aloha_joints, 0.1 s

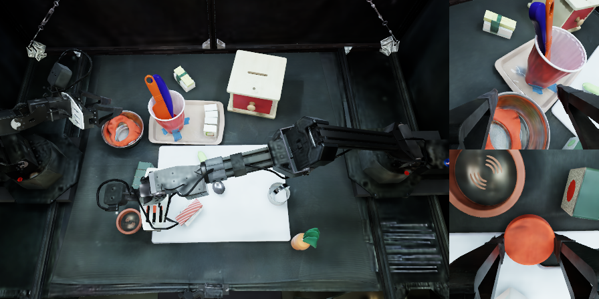R joints 10 59 -53 -3 69 11, -113 155 18, 1 24 -97, 100 0 1, 44. L joints 33 -55 81 -29 -1 5, 131 259 141, 47 -76 -45, -67 -64 38, 60. Camera -309 -28 843, 40 -1 -91, -2 -100 0
[0.569, -0.953, 1.410, -0.514, -0.013, 0.083, 1.00, 0.183, 1.025, -0.920, -0.049, 1.211, 0.199, 0.72]

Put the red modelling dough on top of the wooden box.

[0.569, -0.953, 1.410, -0.514, -0.013, 0.083, 1.00, 0.180, 1.025, -0.929, -0.049, 1.221, 0.199, 0.65]
